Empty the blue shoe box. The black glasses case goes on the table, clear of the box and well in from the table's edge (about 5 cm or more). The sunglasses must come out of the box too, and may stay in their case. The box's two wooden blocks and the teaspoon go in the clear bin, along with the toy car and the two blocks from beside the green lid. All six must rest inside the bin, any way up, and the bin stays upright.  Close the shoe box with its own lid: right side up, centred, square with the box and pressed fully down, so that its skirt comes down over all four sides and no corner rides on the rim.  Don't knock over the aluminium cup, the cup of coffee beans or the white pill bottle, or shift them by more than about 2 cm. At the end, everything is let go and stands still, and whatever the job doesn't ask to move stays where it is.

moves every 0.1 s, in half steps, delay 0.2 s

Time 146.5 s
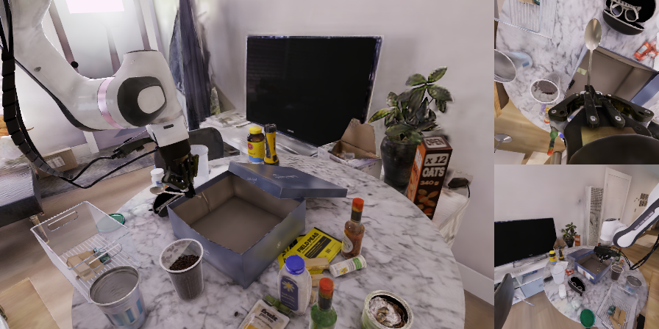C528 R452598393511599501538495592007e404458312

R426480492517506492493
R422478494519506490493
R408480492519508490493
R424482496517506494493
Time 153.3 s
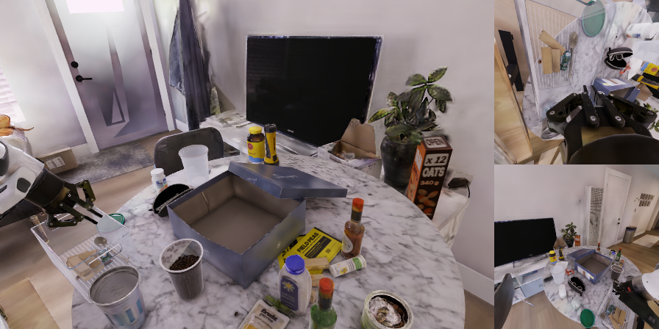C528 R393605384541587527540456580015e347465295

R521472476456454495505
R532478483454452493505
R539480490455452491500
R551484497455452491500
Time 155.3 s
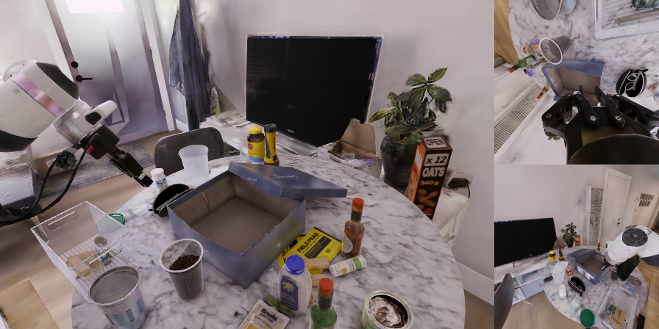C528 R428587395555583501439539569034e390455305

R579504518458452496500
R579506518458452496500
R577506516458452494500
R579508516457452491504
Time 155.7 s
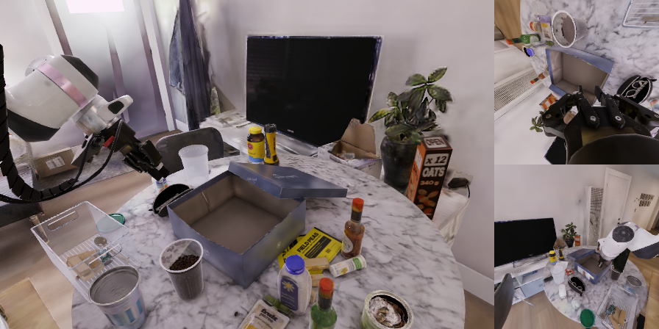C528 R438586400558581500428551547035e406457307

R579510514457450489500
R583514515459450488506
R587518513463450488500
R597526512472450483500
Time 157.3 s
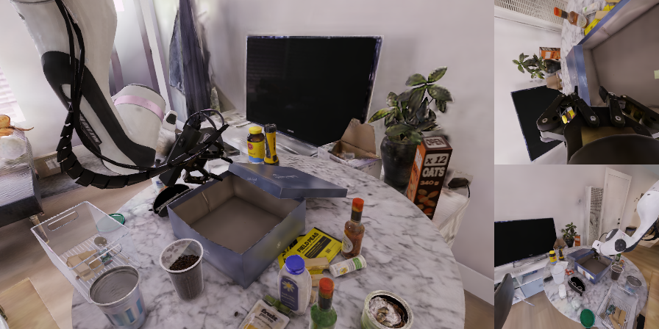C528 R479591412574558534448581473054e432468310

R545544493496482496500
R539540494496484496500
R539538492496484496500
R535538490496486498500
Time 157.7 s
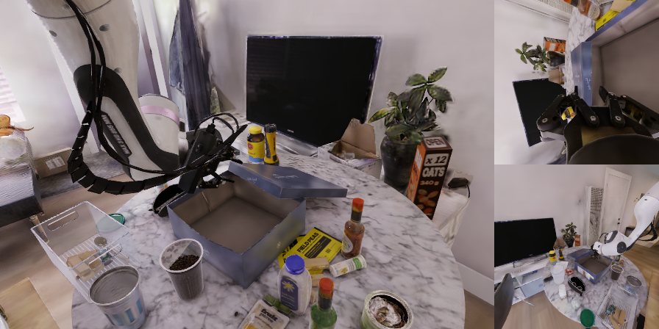C528 R485593414573555541455584469054e436470309

R533538487496486500500
R532536487496488500500
R530536487496488500500
R530536487496488498500
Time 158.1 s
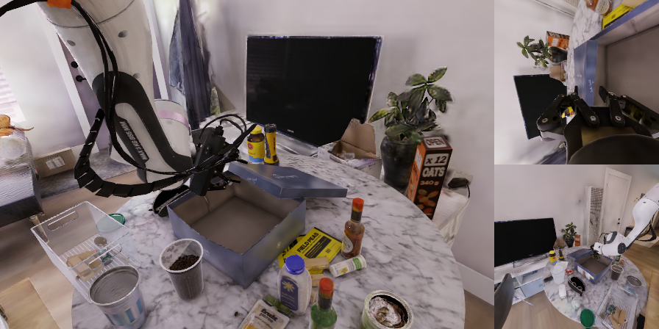C528 R488594415572552546460585466054e439472309

R526536485498490500500
R520534482498494502500
R514534481
R512530481
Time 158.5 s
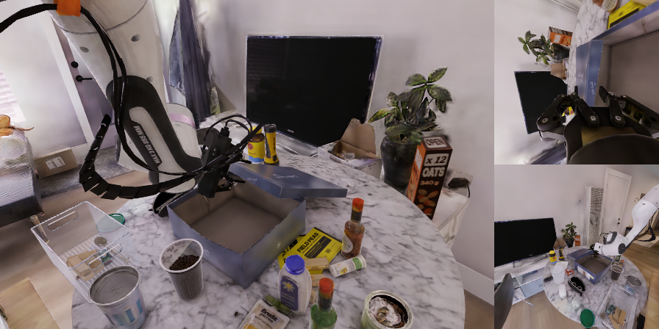C528 R491595416571550549464586464054e441474309

R510528481
R510528481
R510526483
R507520487
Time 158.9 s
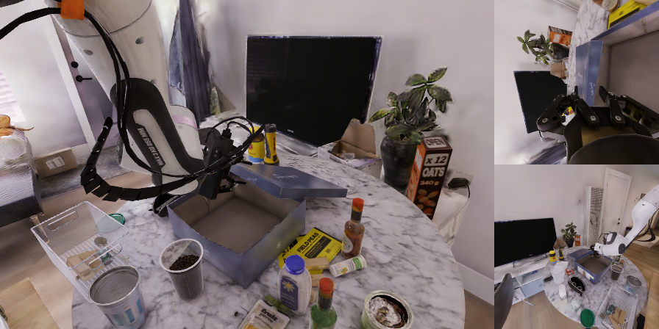C528 R492596415570550550464586464054e442475308

R503510494
hold
R500496504
R500494504
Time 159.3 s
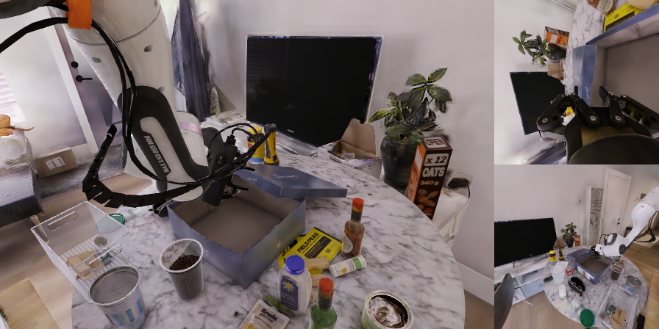C528 R493600413570552549463585463054e444476308

R498496504
R498496502
R496496502
R496496502
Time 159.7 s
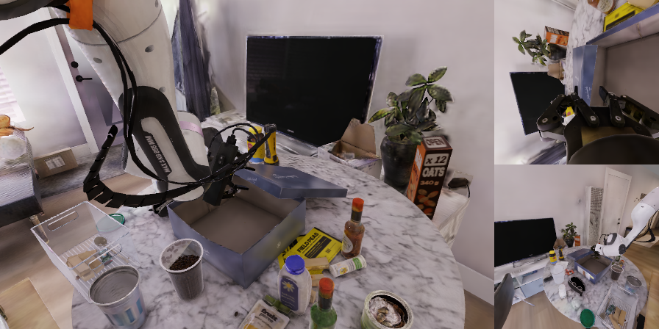C528 R493600413569552550462585463054e444476308

R496496502
R498496502
hold
hold
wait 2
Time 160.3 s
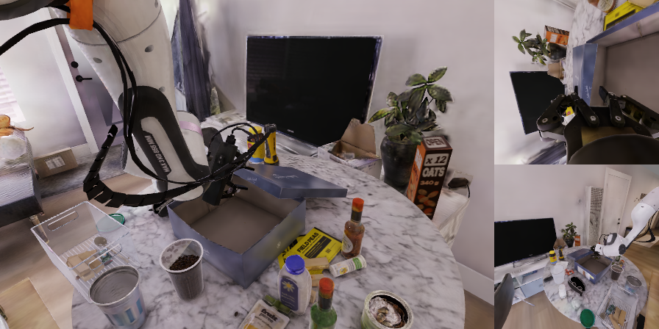C528 R493599414569552550463585463054e444476308

R516508504
R527516507500498498500
R535522510
R531530509502498498500
R527536513
R521538514
R520536516
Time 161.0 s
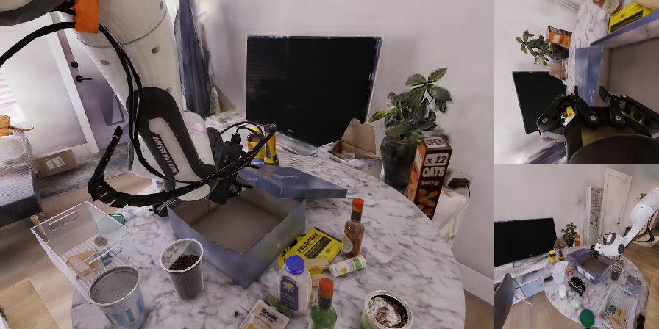C528 R496599414570550551465586463054e445477308

R518534516
R518532516
R518532516
R517530512
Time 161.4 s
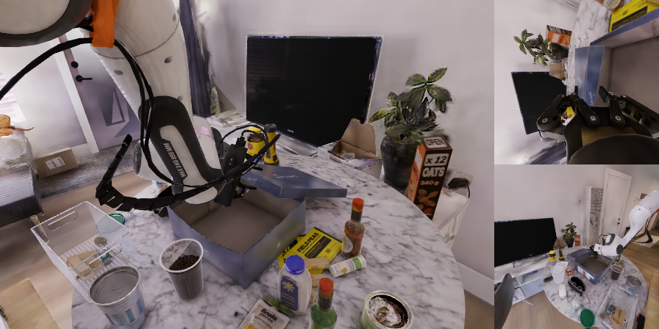C528 R499601416570550551465586464054e447480309

R513528509
R510526505
R506524503
R504524502
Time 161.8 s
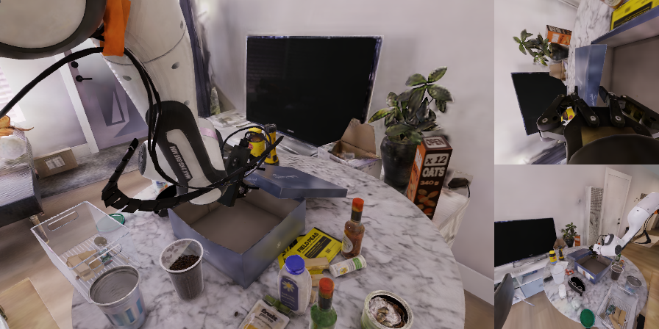C528 R500602418570550551464587465054e449482309

R504522502
R504520502
R504516502
R502508500
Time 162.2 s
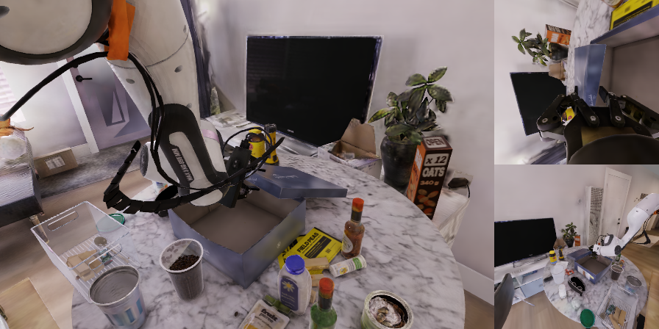C528 R501604418570550551464586464054e449483310

hold
hold
R500496500
R498496500
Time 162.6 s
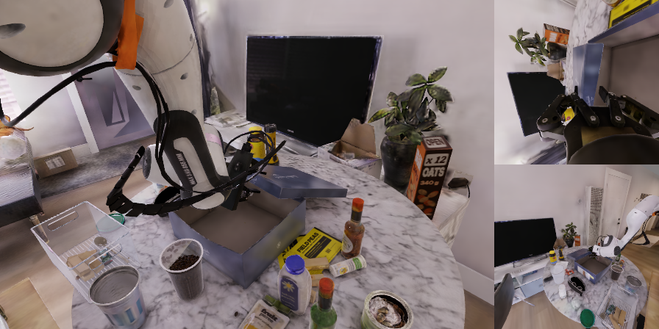C528 R501606418570551551464586464054e451485310

R498496500
R498496498
R498496498
R498496498
R498496498
R498496498
R498496498500500500460
R500496498500500500460
R500496498500500500460
R500496498500500500460
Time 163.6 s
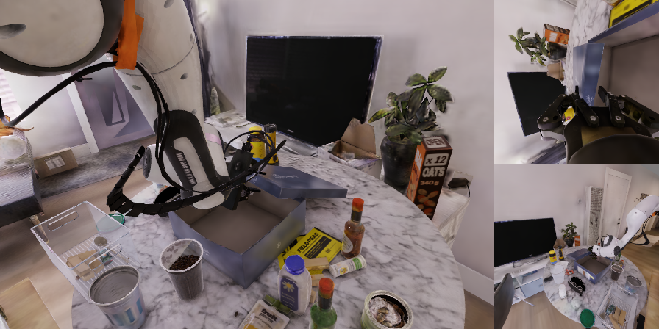C528 R501606418569551551464586464041e451485310

R500496498500500500469
R500496498500500500469
R500496498500500500469
R500496498
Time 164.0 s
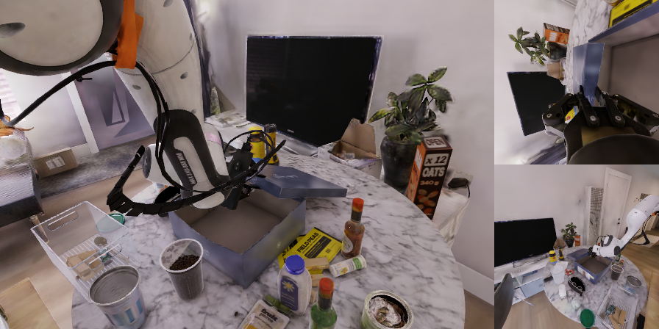C528 R501606418569551551464586464031e451484310

R502498496
R502498496
hold
R500476496
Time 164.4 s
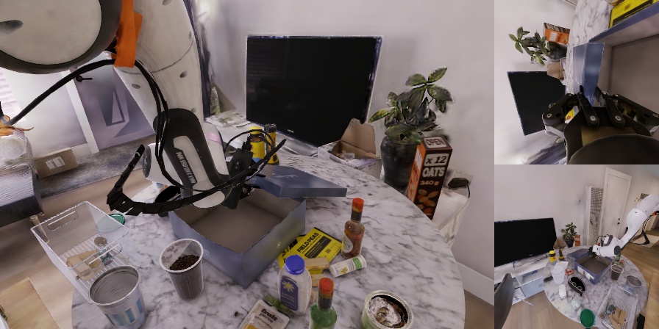C528 R501605418569551552464586464031e450484310

R500450496
R482410496500512498490
R462376494500524496490
R428362494501532494490
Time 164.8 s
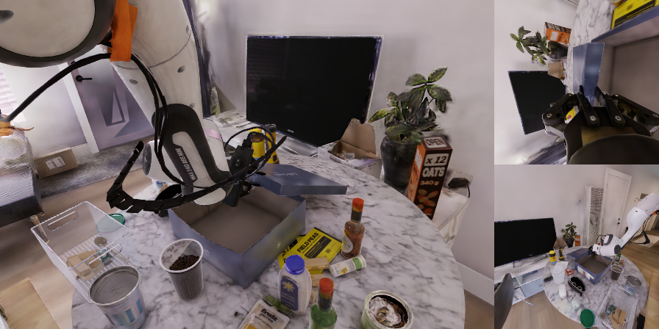C528 R502601419569551551464586464031e447480310

R406360494501536490490
R411396489499544486490
R425434482499550486490
R442466480499554486490
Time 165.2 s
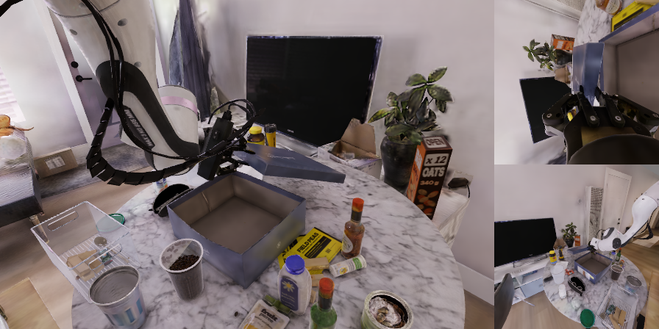C528 R492585420576550542459586471031e436471311

R452486481499556490490
R453498485501558492490
R450508493503558494490
R448518501504560496490
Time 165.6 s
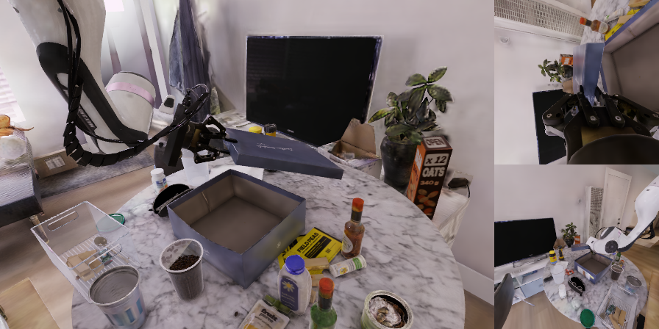C528 R482576418588543521460590482031e426467316

R445530504504560498490
R445538504502562500490
R445544502502562500490
R446546500500564500490
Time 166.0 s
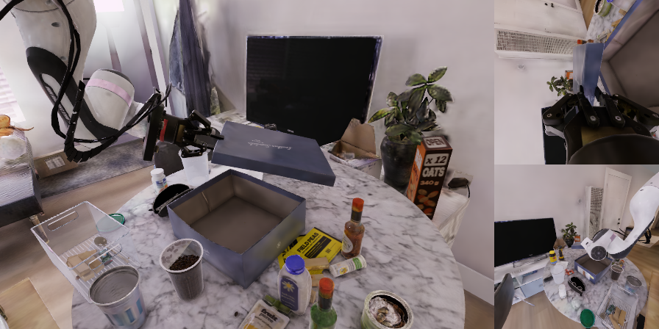C528 R474572417593537499463593497031e424472325

R444548498500564500490
R460548498498548504490
R462548496496546504490
R465546490496546504490
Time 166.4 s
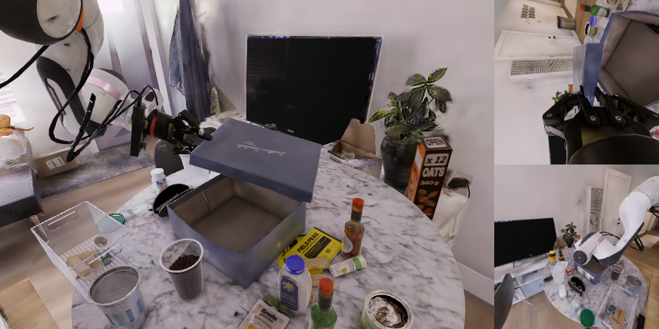C528 R466573418591535476466594511031e424481337

R465542486494546503490
R469542489494536503490
R471542489492532503490
R473540485492530503490
